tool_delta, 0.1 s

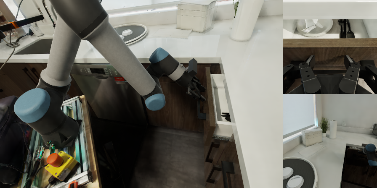R 213 490 485, 68 71 -20, -28 0 -96, 61. Camera 420, -11 67 73, 99 16 0

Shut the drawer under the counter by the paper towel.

R516500517500500500499
